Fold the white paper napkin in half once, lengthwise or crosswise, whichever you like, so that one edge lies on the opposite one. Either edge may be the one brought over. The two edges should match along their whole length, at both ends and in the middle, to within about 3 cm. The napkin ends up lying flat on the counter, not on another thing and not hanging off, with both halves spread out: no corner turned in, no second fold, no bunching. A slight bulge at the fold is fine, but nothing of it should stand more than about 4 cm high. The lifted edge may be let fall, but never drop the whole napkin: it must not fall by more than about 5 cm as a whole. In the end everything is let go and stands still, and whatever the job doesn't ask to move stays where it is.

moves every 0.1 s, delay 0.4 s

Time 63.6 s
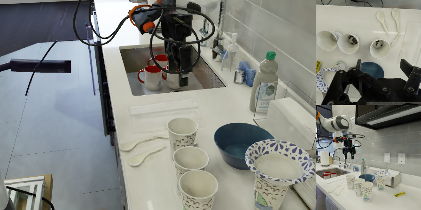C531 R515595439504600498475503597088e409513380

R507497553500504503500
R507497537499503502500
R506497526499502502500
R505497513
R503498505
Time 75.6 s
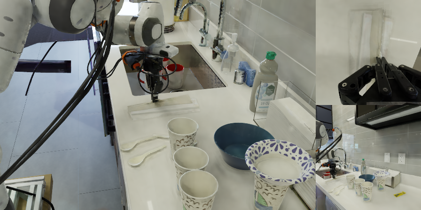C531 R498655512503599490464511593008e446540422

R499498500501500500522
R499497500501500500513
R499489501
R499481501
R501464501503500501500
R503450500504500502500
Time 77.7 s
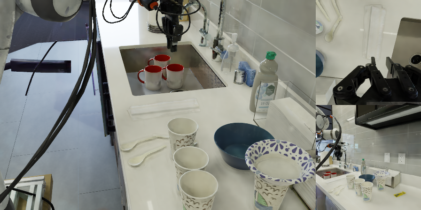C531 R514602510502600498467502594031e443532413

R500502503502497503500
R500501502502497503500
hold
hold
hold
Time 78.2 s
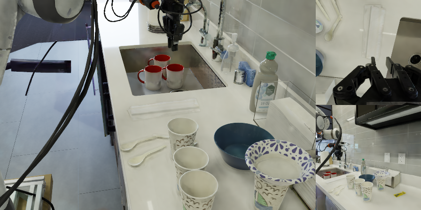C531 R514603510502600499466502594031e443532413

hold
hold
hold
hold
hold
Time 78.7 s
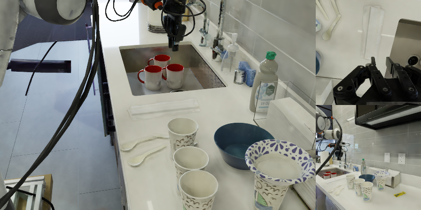C531 R514603511499600500464499593031e444533413

hold
hold
hold
hold
hold
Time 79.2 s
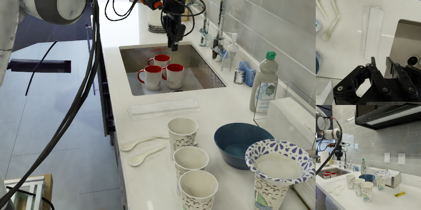C531 R514603511499600500464499593031e444533413

hold
hold
hold
hold
hold
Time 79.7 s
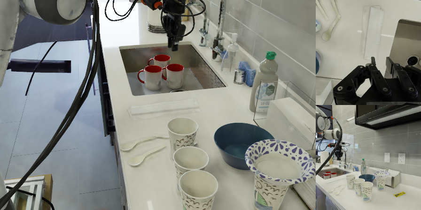C531 R514603511499600500464499593031e444533413

hold
hold
hold
hold
hold
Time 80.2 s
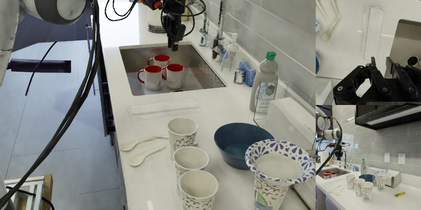C531 R514603511499600500464499593031e444533413

done
